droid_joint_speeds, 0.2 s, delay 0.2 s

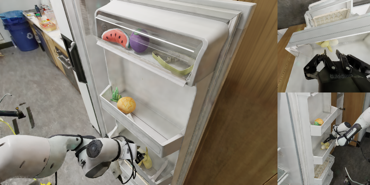R joints -13 26 8 -123 3 189 -1, 713 -63 101, 62 -2 -78, 13 99 7, 46. Camera 438 -421 915, 47 60 -65, 77 -64 -3

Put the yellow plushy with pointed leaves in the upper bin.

[-0.05, 0.06, 0.05, 0.05, 0.00, 0.04, -0.03, 0.48]
